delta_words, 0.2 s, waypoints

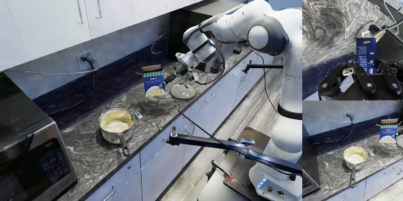R 54 625 920, -75 54 -39, -2 -60 -80, 41. Camera 798, 0 62 79, 100 0 0

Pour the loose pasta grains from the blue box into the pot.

R right 70 down 80 away 50 tipaway 35 ccw 7 tipleft 11 close 16
